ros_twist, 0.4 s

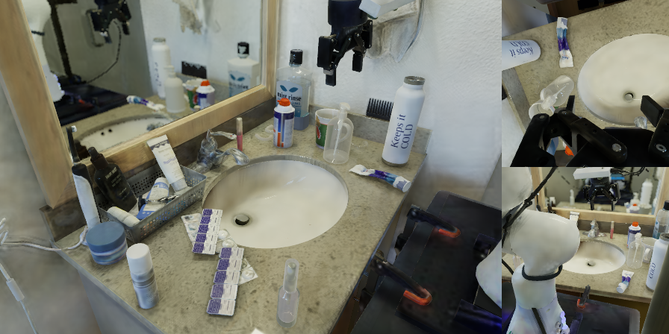R 414 -103 294, -3 -15 -99, 16 97 -16, 88. Camera 114 580 498, 54 -66 -51, -77 -64 0

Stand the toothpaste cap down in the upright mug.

twist: {linear: {x: -0.054, y: -0.158, z: -0.211}, angular: {x: 0.19, y: 0.10, z: 0.07}}
gripper: {position: 0.079}
